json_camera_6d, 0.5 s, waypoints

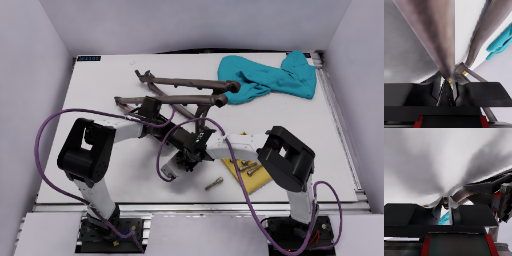R 6 79 1021, -19 19 96, -70 -72 0, 17. L -48 31 1056, 46 12 88, 50 -85 -14, 28. Camera 953, -2 -51 -86
{"right": {"position": [0.006, 0.079, 1.021], "rotation": [-0.690, 0.671, -0.271, -0.697, -0.717, 0.000], "gripper": 0.017}, "left": {"position": [-0.048, 0.031, 1.056], "rotation": [-0.736, -0.505, 0.451, 0.501, -0.854, -0.138], "gripper": 0.028}}

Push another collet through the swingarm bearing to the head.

{"right": {"position": [0.017, 0.070, 1.031], "rotation": [-0.666, 0.694, -0.273, -0.723, -0.691, 0.007], "gripper": 0.000}, "left": {"position": [-0.051, 0.026, 1.057], "rotation": [-0.739, -0.505, 0.446, 0.500, -0.855, -0.140], "gripper": 0.000}}
